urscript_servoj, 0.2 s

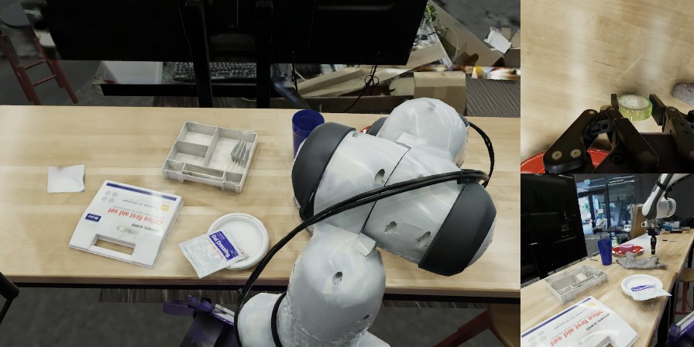R joints 1 1 -13 -141 0 142 -49, 467 -100 27, 0 0 -100, -60 80 0, 45. Camera -212 1 908, 58 25 -78, 41 -91 0
servoj([0.0227, 0.0088, -0.2350, -2.4619, 0.0019, 2.4807, -0.8637])
rq_move(125)

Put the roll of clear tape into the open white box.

servoj([0.0235, 0.0050, -0.2346, -2.4382, -0.0053, 2.4432, -0.8624])
rq_move(241)
